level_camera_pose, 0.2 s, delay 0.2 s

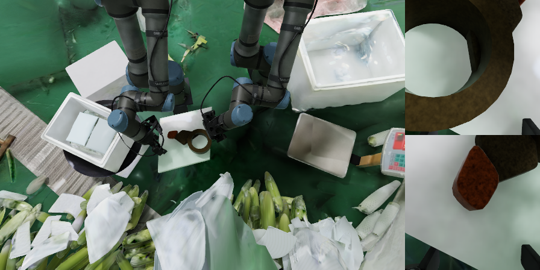R -219 1120 281, 40 91 -9, 48 -30 -82, 87. L 3 1118 363, -44 89 11, -42 -31 85, 88. Camera 1453, -2 96 28, 100 2 0
R445780320540591491548470418087 L501779341456589511458469585088

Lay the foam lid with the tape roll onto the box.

R429760323539591485535470411087 L486759335457589517472469591087
